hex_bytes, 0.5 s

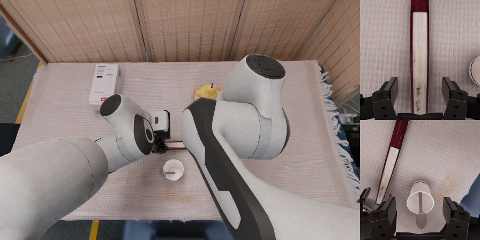R 69 614 204, -21 97 -8, 38 0 -92, 55. L -68 793 268, 37 93 1, 4 0 -100, 52. Camera 873, -2 91 41, 100 2 0

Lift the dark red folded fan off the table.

8057F78038078078045A37F6801A2B800800800648
